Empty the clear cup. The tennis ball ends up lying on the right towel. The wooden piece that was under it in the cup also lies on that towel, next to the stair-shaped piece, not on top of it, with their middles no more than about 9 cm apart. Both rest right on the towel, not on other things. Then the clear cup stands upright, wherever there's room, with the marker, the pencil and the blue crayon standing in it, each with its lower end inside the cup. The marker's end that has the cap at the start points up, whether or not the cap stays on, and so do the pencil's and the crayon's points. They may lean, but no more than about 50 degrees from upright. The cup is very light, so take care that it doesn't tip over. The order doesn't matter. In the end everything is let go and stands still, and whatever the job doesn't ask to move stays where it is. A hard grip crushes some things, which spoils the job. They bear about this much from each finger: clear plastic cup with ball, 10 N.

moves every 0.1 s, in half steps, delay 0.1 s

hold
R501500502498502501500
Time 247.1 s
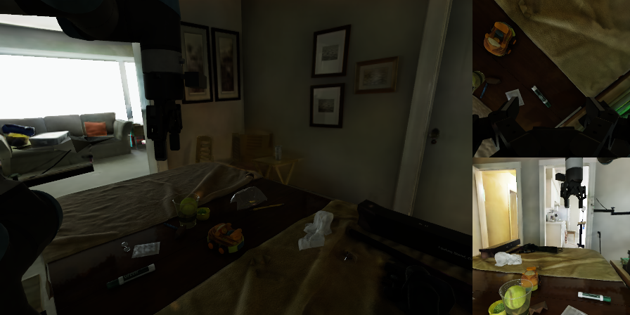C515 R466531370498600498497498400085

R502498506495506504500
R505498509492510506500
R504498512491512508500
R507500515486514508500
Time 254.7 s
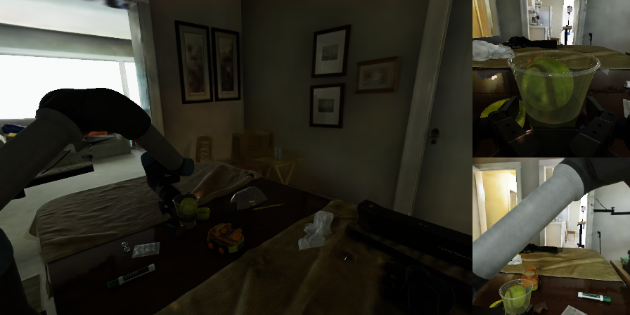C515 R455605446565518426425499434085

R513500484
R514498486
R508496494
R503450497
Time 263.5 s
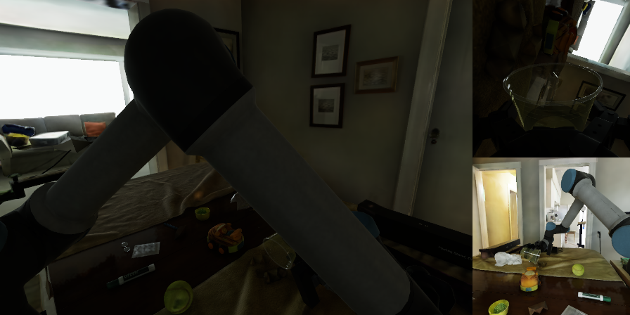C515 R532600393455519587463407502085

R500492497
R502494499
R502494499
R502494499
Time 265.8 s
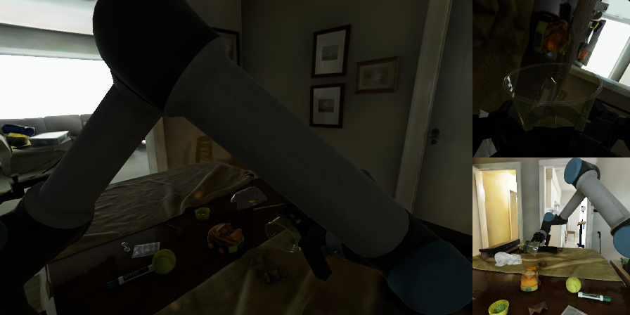C515 R534585393448534579453412508085

R513394513469476484500
R508432509480484491500
R502470506492492496500
R498500504
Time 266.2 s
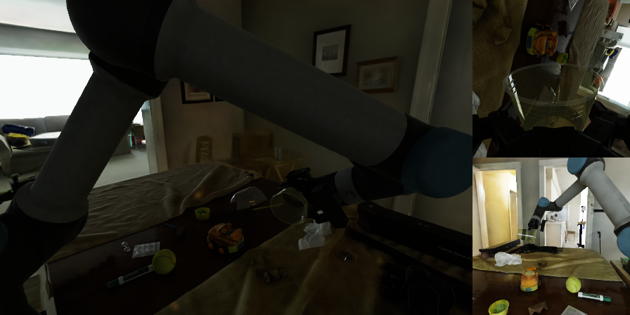C515 R536569394443550565445418515085

R501500504
R501500504
R499502506
R498502504
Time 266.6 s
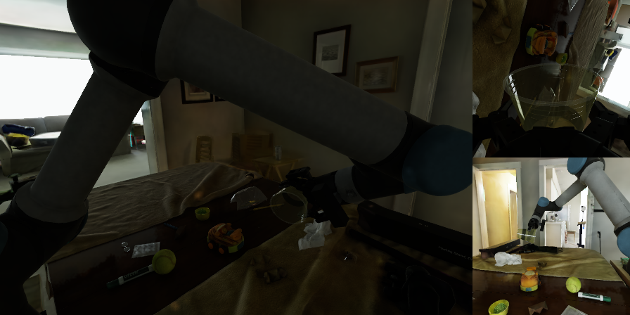C515 R536569394442550564445418515085

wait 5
R497504500497498500500
R485508504494494502500
R472514510487488506500
R454518513479480512500
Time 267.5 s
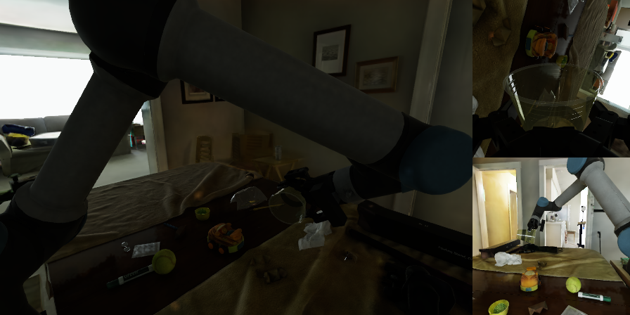C515 R534570395440551562445418515085

R442524514470472514500
R430526512463466514500
R426526510454460513500
R425524506449454513500
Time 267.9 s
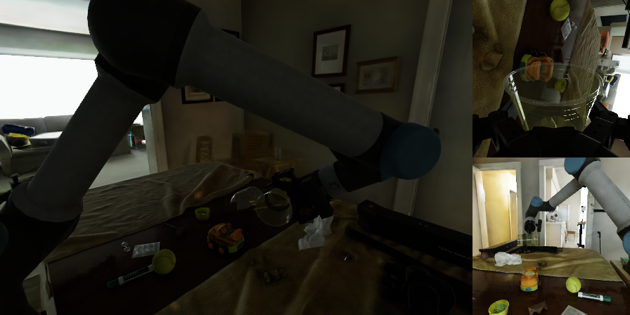C515 R523574398427556539449417522085

R428522499445450511500
R434518494443446505500
R445510493438444499500
R459502494437440492500
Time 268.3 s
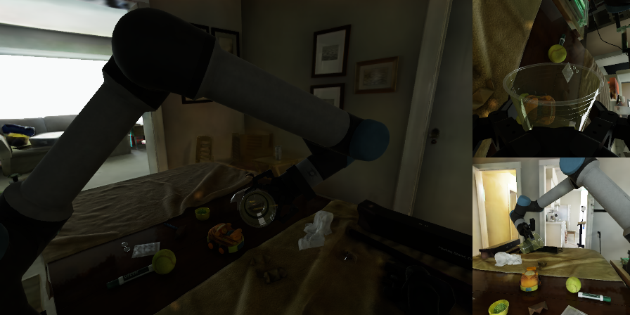C515 R510578398418557493444424533085

R475496497438438486500
R488490504439434482500
R503482516442434475500
R515476532448432470500
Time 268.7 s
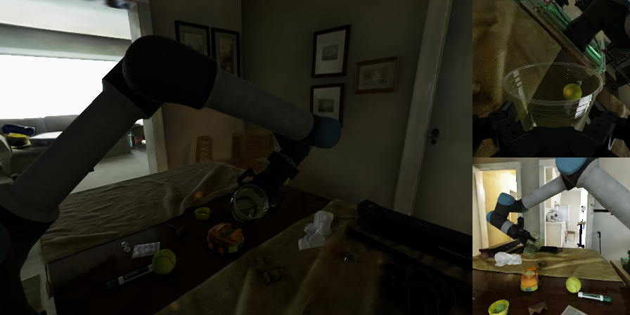C515 R506577398437551441424444533085

R525472547454432465500
R529470564460432463500
R529470577467434462500
R526470590473436463500
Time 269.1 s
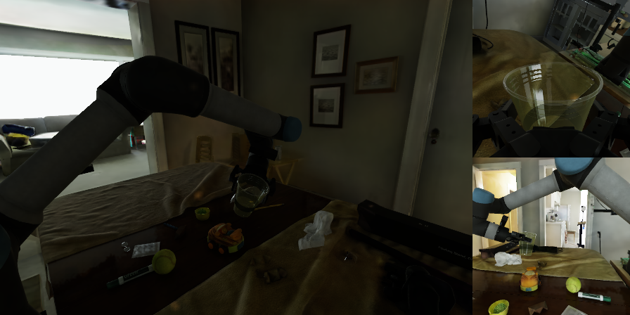C515 R510572407481538409405470507085

R522472598478438466500
R517472601484442467500
R510476599489448470500
R506480590493456475500
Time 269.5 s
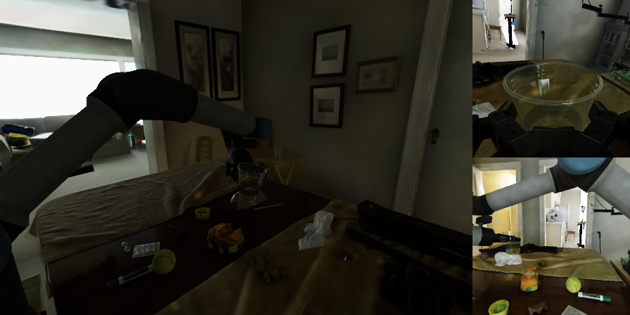C515 R514566427529523407405492469085

R501486578495464481500
R499490560497474487500
R499494537498484491500
R500498516500494497500
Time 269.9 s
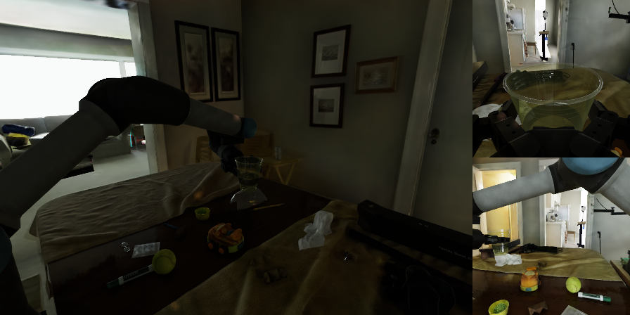C515 R514564438546518413412499453085

hold
hold
hold
hold
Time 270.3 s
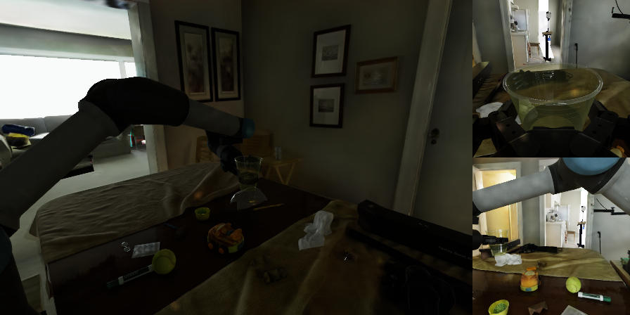C515 R513564440548518414413500451085

R503542503
R504638505
R501724502
R498710494
R497614493
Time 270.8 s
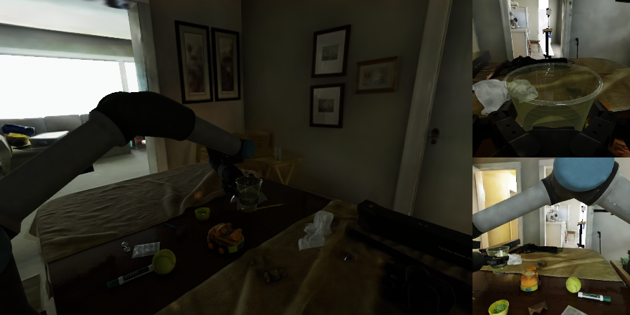C515 R514589440548518414413500451085

R499534496
R499504498
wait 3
R502514499
R502524499
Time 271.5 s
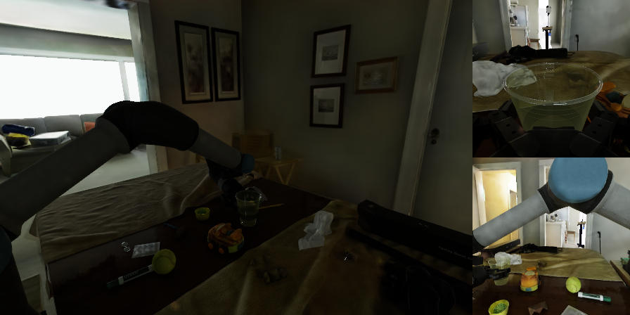C515 R513599440548518414413500451085

R500526500
R500520500
R500520500
R500526500
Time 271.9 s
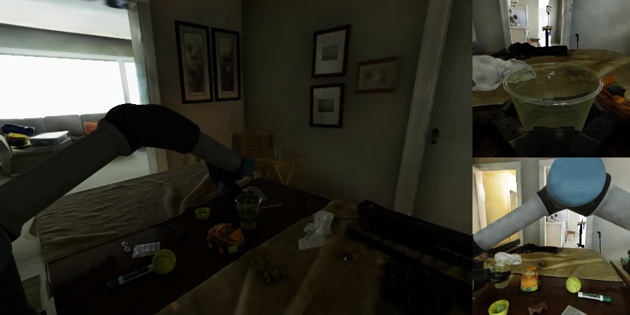C515 R513602440548518414413500451085

R496518511
R489508522
R485498530
R483500529
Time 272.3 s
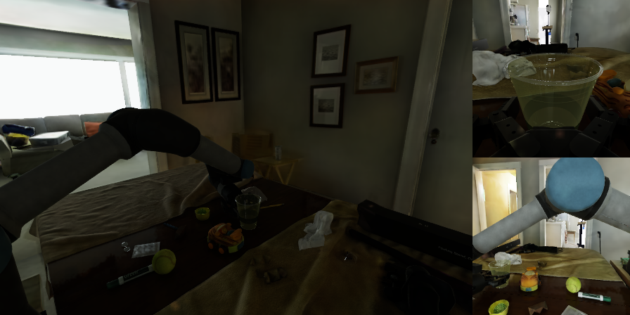C515 R512605442548518414413500451085

R489500519
R484480525
R481458533
R474442547
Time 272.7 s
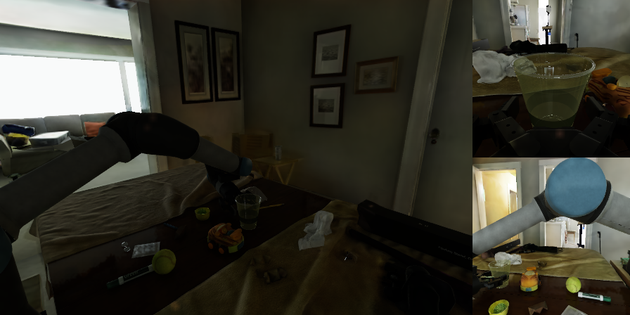C515 R510602446548518414413500451085

R474444547
R479426538
R486408527
R493392513509492511500
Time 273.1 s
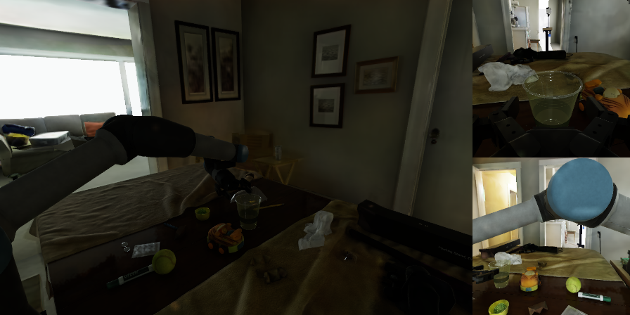C515 R506590454548518414413499451085

R496388508518484522500
R498422501515486519500
R500460503506494508500
R500492503
